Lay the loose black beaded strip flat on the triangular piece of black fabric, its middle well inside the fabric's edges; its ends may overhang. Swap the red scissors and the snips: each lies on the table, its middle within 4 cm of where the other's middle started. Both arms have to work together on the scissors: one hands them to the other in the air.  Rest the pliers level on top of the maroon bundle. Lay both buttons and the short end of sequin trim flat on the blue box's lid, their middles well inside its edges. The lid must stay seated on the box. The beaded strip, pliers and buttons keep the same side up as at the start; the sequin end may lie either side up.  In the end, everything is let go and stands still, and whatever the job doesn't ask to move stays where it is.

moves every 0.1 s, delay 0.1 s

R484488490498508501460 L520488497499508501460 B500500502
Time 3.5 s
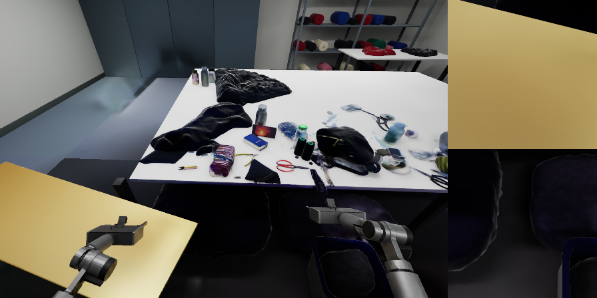C537 R602678381500569573600501499092e601634256 L404688368499567574600501501093e400636240 E500537

R467477479495515502460 L540471497499516502460
R460474476494517503460 L544468496498518502460
R461474476494517503463 L544468496498517502464
R461473476494517502476 L545467496498518503477
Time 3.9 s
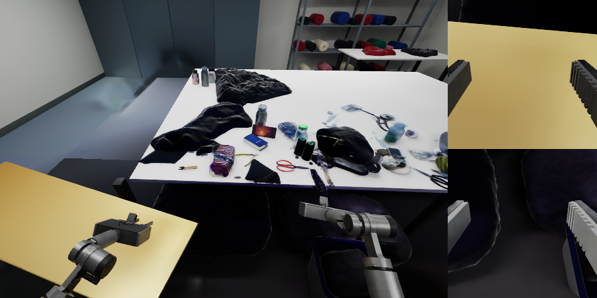C537 R586666371518575564595503469039e581632258 L426676364516572568596504472040e393635245 E500537

R461473476494517503489 L545467496498518503490
R461473477494516503500 L545467496499518502500
R461473477494517503500 L545467496499518502500
R460472476495517503500 L545467497498518502500
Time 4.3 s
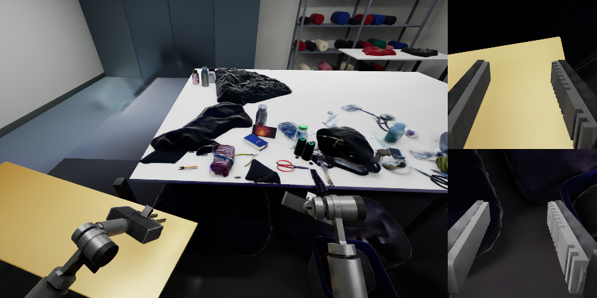C537 R570653361530581551583504445033e560624264 L445664361531576558584507446034e391632259 E500537

R461472476495517503500 L546466497498518502500
R461472476494517503500 L546465496499517502500
R460472476494516502500 L547466496499518501500
R477484486497509501500 L527478500499510500500
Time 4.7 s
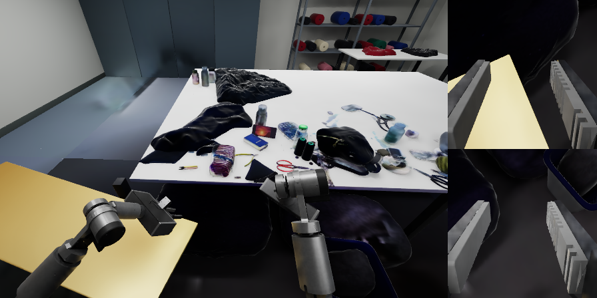C537 R555641353538585537567502426033e548615269 L464652358542578546568507427034e393628272 E500537

R493496496e501498505 L506490503
R499502498e505502504 L501496503
R499502498 L502496503
R499502497 L502495503
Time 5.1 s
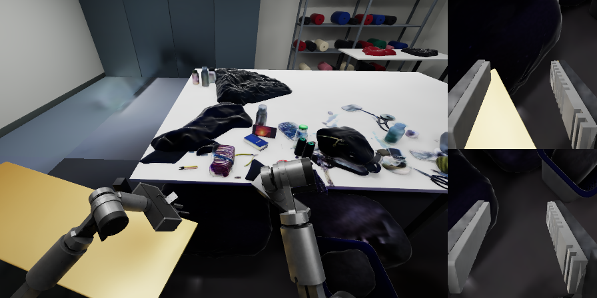C537 R554641352538585537567502425032e546612271 L465651358542579545567507426034e395626276 E500537

R499501497 L501495503
L500497502
hold
B504498500
B509495500
B513493500
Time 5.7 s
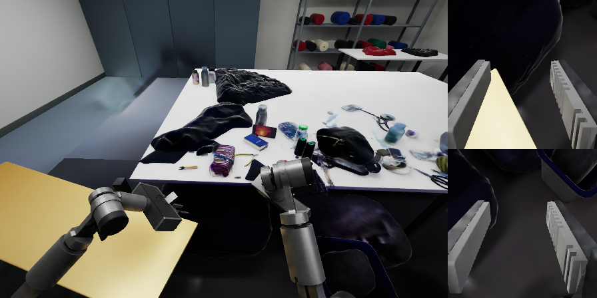C537 R554641352538585536566502425032e546612272 L465651359542579545567507426034e395626277 E500537

B515491500
B516490500
B516490500
B516491501
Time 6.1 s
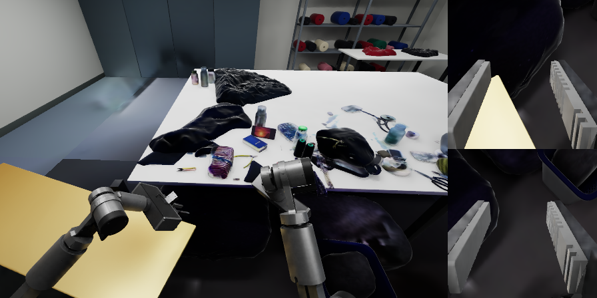C537 R555643353539585536566502425032e546614273 L466653361543579545566507425034e395628279 E500537

B516491500
B516491500
B516490501
B516490501
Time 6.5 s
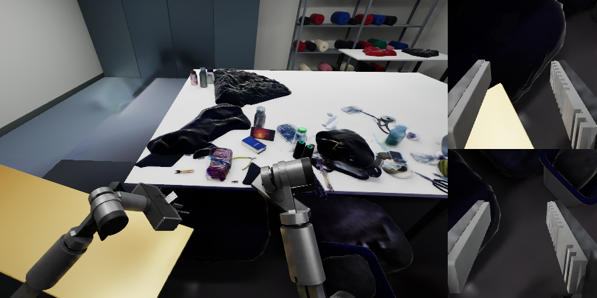C537 R551641354539585535565502424032e541613274 L462651363543579544565507424034e390627283 E500537

B516490501
B516490500
B516491500
B516491501
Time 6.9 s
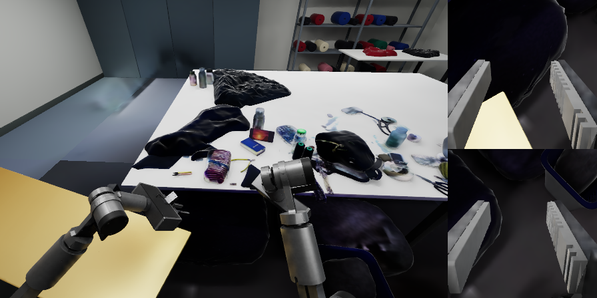C537 R556644352539585536566502425032e548615271 L467653359543579545567507426034e396629277 E500537

B516491501
B516490500
B516490500
B517490501
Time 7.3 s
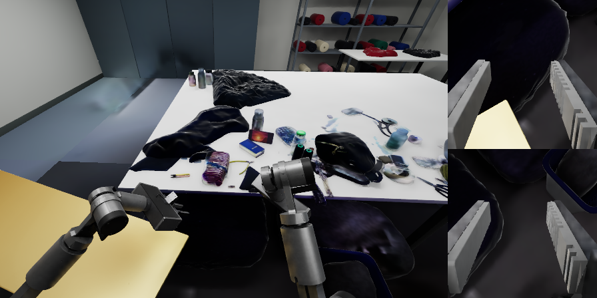C538 R554649352539585536566502425032e545620271 L465658359543579545566507426034e394634278 E500537

B517491501
B516491500
B516491500
B516490501
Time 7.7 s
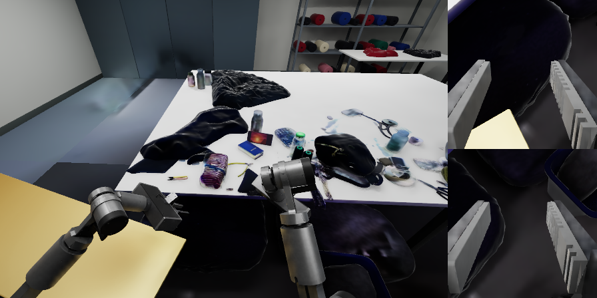C538 R554645349539585536566502425032e546616268 L465655356543579545567507426034e394630274 E500537

B516490501
B516490501
B516490500
B516491500
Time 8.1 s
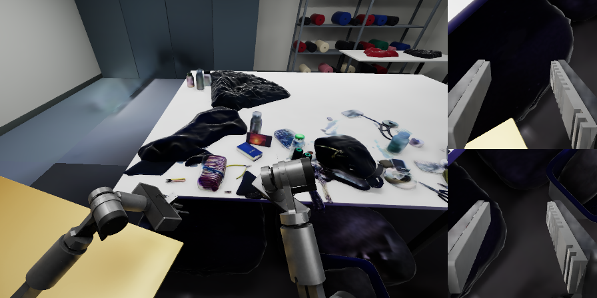C538 R553643351539585536565502424032e544614271 L464653359543579545566507425034e393628278 E500537

B516491501
B516491501
B516491500
B516490500
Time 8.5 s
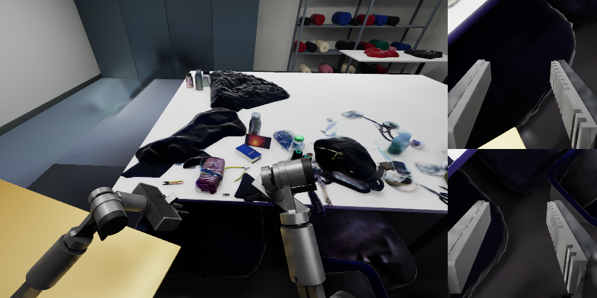C538 R554645351539585536566502425032e545616270 L464654358542579545567507426034e394630276 E500537

B516490501
B516490501
B516490501
B516491501
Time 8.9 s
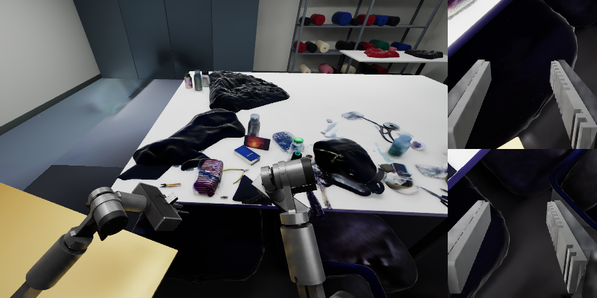C537 R555643352538585536566502425032e547614271 L466653359542579545567507426034e396628277 E500537

B516491500
B516491500
B516490501
B516490501
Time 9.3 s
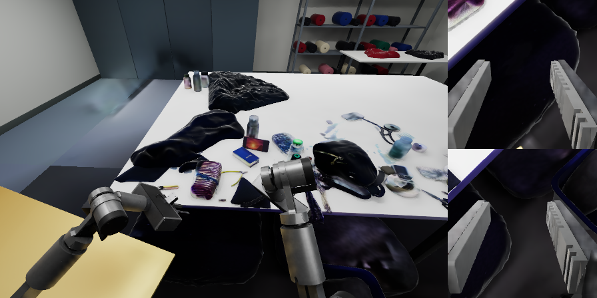C538 R556644352538585536566502425032e548615271 L466654358542579545567507426034e396629277 E500537

B517490500
B517491500
B517491501
B516491501
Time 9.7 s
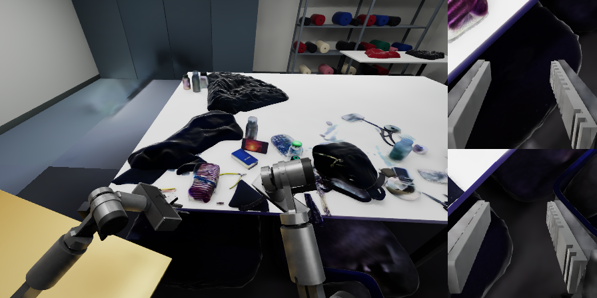C537 R552648353539585535565502424032e542619272 L462657361543579544566507425034e391633281 E500537

B516490501
B516490500
B516490500
B516490501
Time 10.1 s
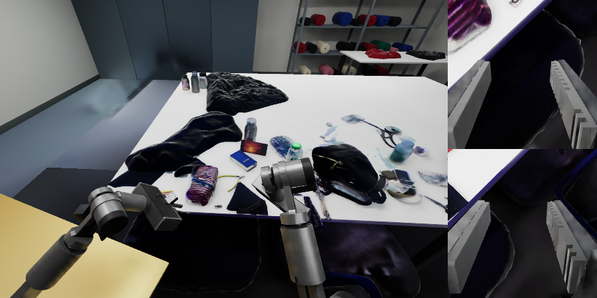C538 R556645351539585536565502424032e547616270 L467655359543579545566507425034e395631278 E500537

B516491501
B516491500
B516491500
B516490501
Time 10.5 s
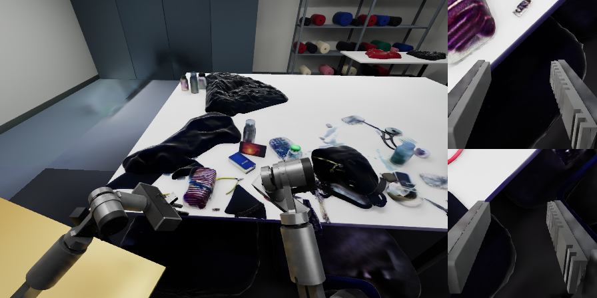C537 R554642350539585536566502425032e545614269 L465652357543579545566507426034e394628276 E500537

B516490501
B516490501
B516491500
B516491500
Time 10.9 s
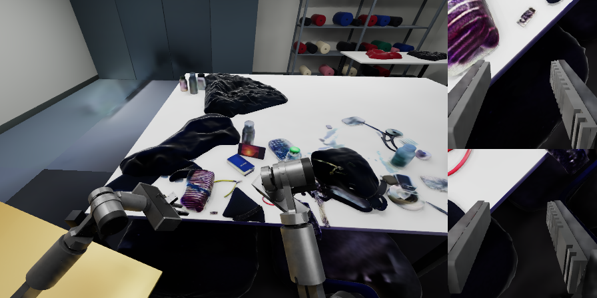C538 R554647351540585535563502422032e543618271 L465657362544579543564507423034e392632283 E500537

B516491501
B516490501
B516490500
B516490500
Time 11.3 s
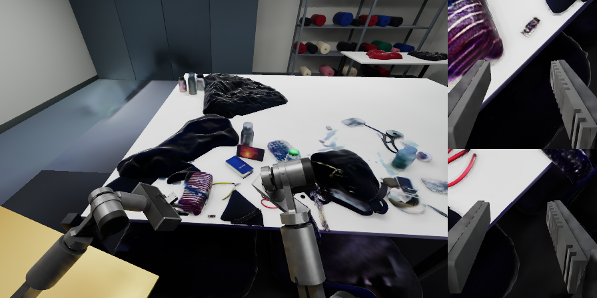C538 R556641351539585536565502424032e547612270 L467651358543579545566507425034e396626277 E500537

B516490501
B516491501
B516491500
B516491500
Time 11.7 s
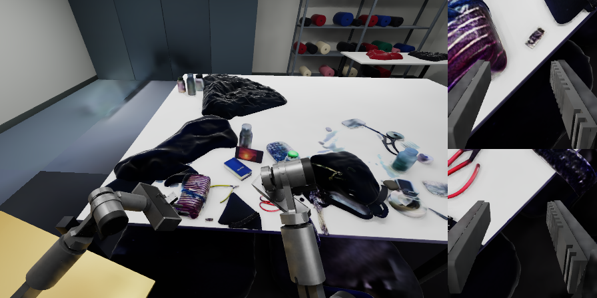C538 R552644352539585536565502424032e543616271 L463654359543579545566507425034e392630278 E500537

B516490501
B516490501
B516490501
B516491500
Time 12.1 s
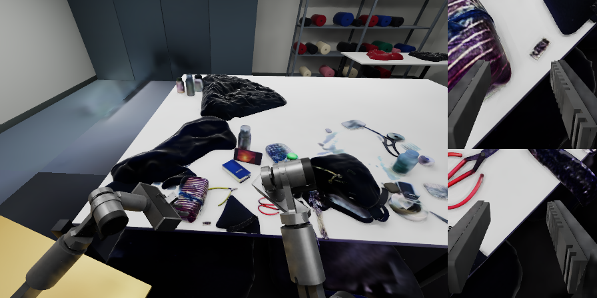C537 R553645352539585536565502424032e544616271 L464655359543579545566507425034e393630278 E500537

B516491500
B516491501
B516490501
B516490500
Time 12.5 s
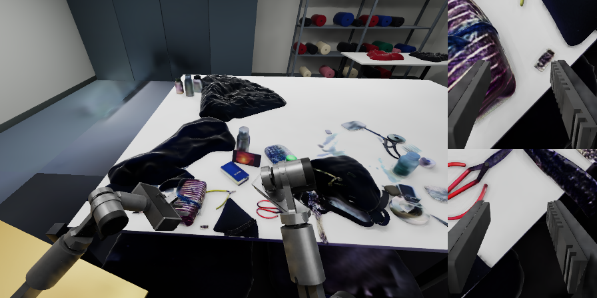C538 R553643347539585536565502424032e544614267 L464652355543579544566507425034e392628275 E500537

B517490500
B517490501
B517491501
B516491500
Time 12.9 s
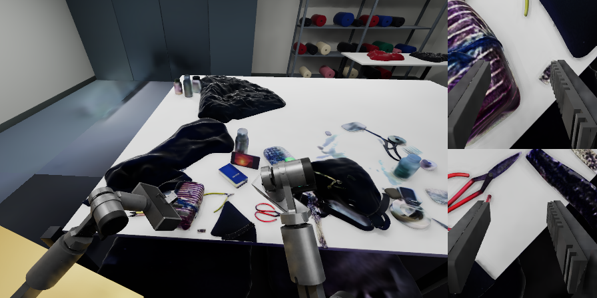C538 R553643350539585536565502424032e543614269 L464653358543579544566507425034e392628278 E500537

B516491501
B516490501
B516490500
B516490500
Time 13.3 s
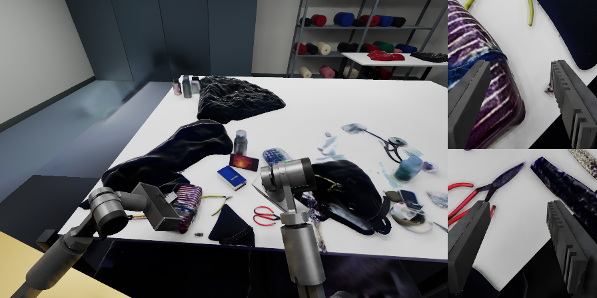C538 R554644352539585536566502425032e545615271 L465654359542579545567507426034e394630277 E500537

B516491501
B516491501
B516491501
B516490500
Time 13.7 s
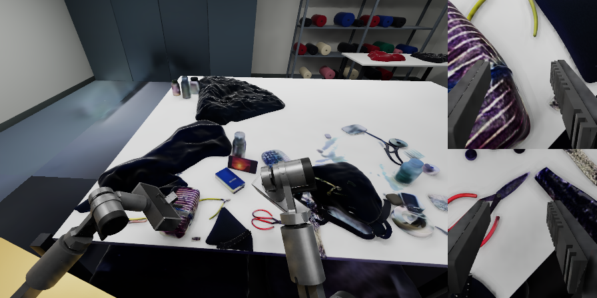C538 R556643351539585536565502424032e547614270 L467653359543579545566507425034e395628278 E500537

B516490500
B516490501
B516490501
B516491501
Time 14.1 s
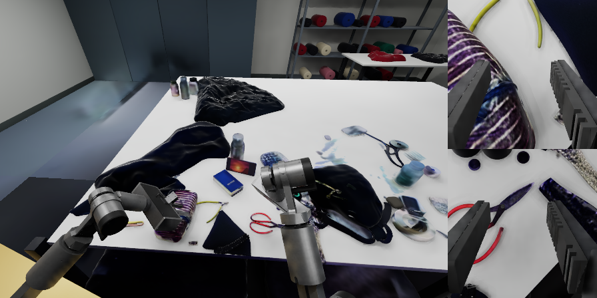C537 R554643351539585536566502425032e545614270 L465652358543579545566507426034e394628276 E500537

B516491501
B516491500
B516490500
B516490501
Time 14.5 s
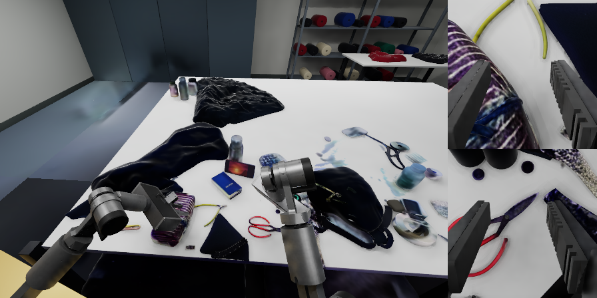C537 R554644351539585536565502424032e544615271 L464654359543579545566507425034e393630278 E500537

B516490501
B516491500
B516491500
B516491501
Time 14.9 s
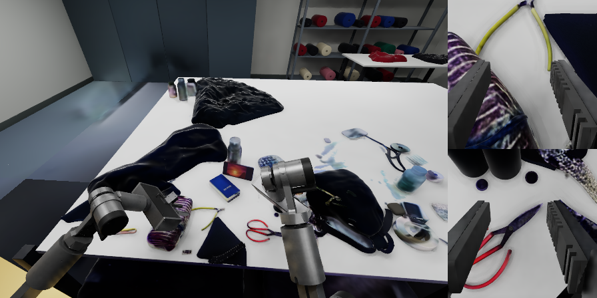C538 R555645352539585536566502425032e546616271 L465655359543579545566507426034e395630277 E500537

B516490501
B512493500
B508495500
hold
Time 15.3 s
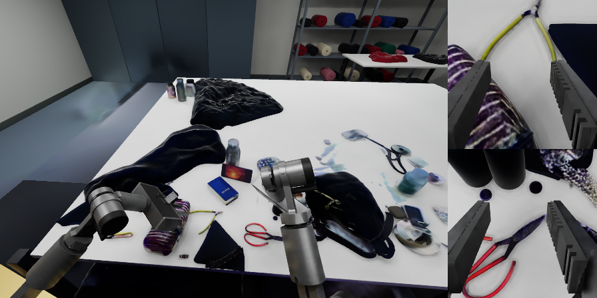C537 R552640350539585536566502425032e543611269 L462650357543579545566507426034e391625276 E500537

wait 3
B505499500
B509498500
B509498500
B507499500
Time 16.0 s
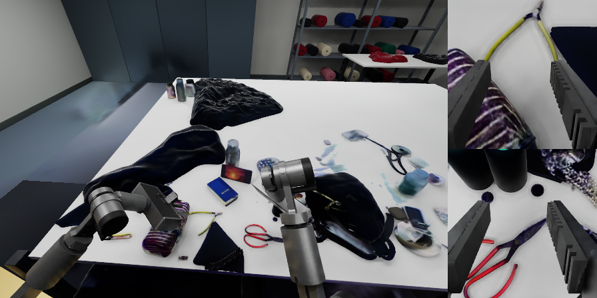C537 R551640351539585536566502425032e543611269 L462650358543579545566507426034e391625276 E500537

hold
hold
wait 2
R499503504500499500500e502500503
R496509512500498500500e506501507
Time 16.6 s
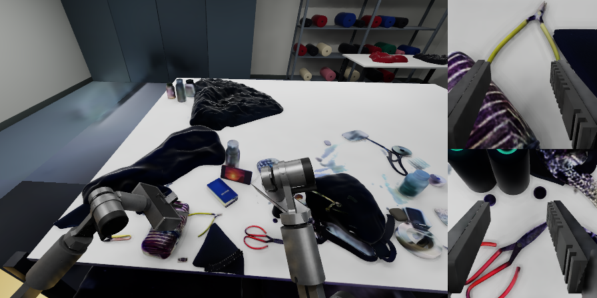C537 R553646349538585536566502425032e546616269 L464655356543579545566507426034e393630275 E500537

R493518521500497500500e511501512
R492528527499496500500e515501517
R493537529498497501500e519501520
R497544527498499502500e522500522
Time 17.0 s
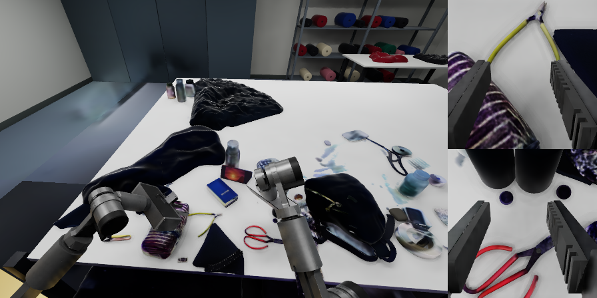C537 R549661361535587536570501428032e553616276 L464655356543579545566507426034e393630275 E500537

R502548522497500503500e524500522
R507549517495503504500e523498522
R512546512495505505500e521496520
R514538507496506505500e519497516
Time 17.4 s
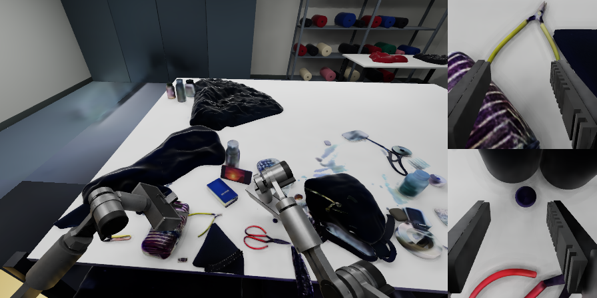C537 R552681367531591528566501425032e561616284 L464655356543579545566507426034e393630275 E500537

R512529503496506504500e515497512
R508516501498503502500e509497508
R504505501e504500502
hold
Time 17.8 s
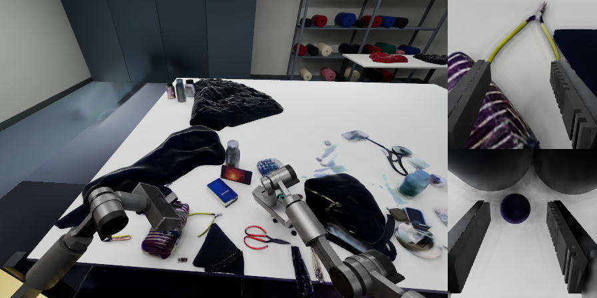C537 R555687368529592525563501422032e565615288 L464655356543579545566507426034e393630275 E500537

hold
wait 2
L506507494499505503500e499498503
L516527478496517509500e495492512
L519549460492529517500e491485521
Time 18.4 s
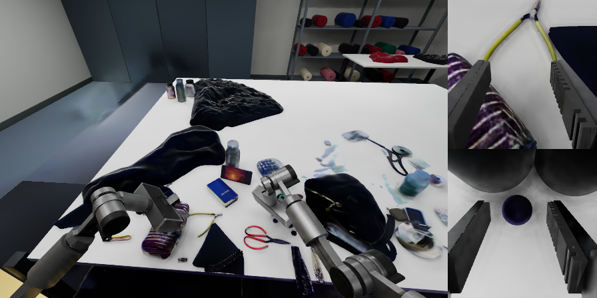C537 R555687368529592525563501422032e565615288 L468660352543582538556508418034e392628278 E500537

L507561449489534521500e490479528
L488561449487532522500e489478527
L474550458488526519500e492480522
L478529475493516512500e494487513
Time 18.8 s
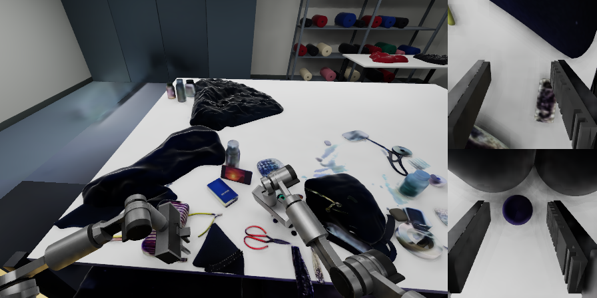C537 R555687368529592525563501422032e565615288 L465685330525597504509502400034e389621287 E500537

L490510491497505505500e497494505
L498501499
hold
hold
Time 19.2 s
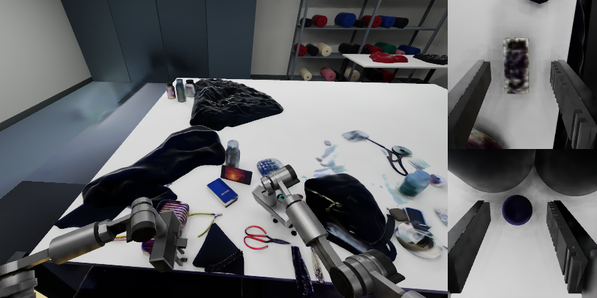C537 R555687368529592525563501422032e565615288 L462688328520598501505500400034e389619289 E500537

hold
R500502500 L500502501
R500503501 L501503501
R500504501 L501503501e509513488
R501503500 L501503501e511516484
R501502501 L501504499
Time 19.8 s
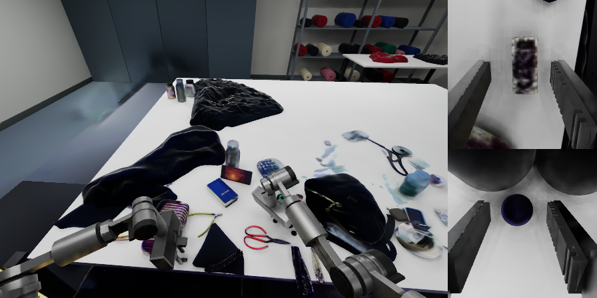C537 R555689368529592525563501422032e565615288 L463689329520598501505500400034e391622287 E500537

R501504501 L501504500501500499500
R501504501 L501504501e507509490
R501502501 L501503500e510510490
R501503501 L501503499
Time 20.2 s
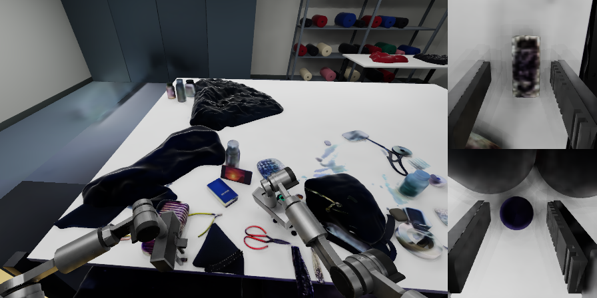C537 R556690369529592525563501422032e565615288 L463691329521598502505501400034e393624284 E500537

R501504501500501500500 L500503500
R500504501 L501503500
R500502501 L501503500e507506494
R500501500 L500502500e508506493
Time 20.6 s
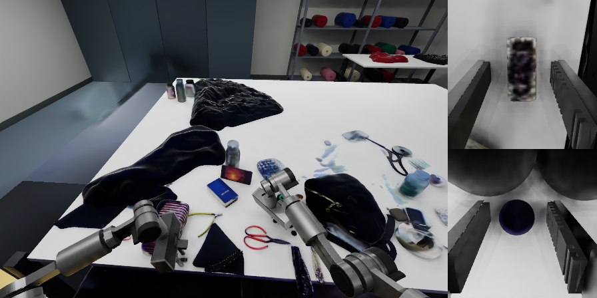C537 R556692369530592524562501422032e566614289 L463692329521598502505501400034e395626282 E500537

R500502500 L500502499
R501503500 L500503500
R501502500 L500503500
L500500500
